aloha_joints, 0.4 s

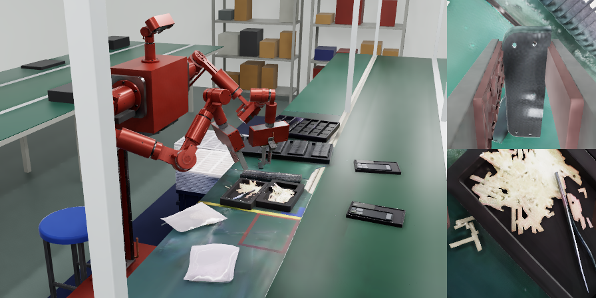R joints 154 -113 -129 -81 28 115 18, 342 39 127, 30 27 -91, 68 -73 1, 74. L joints -137 -84 152 -95 -48 120 -24, 388 259 58, -9 15 -98, -73 -68 -3, 19. Camera 896 -1679 841, -32 88 -34, 94 34 0
[-2.388, -1.461, 2.645, -1.666, -0.842, 2.091, -0.414, 0.21, 2.694, -1.966, -2.247, -1.420, 0.496, 2.013, 0.322, 0.79]

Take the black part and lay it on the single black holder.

[-2.375, -1.395, 2.660, -1.718, -0.829, 2.125, -0.112, 0.00, 2.694, -1.966, -2.247, -1.420, 0.496, 2.013, 0.322, 0.80]
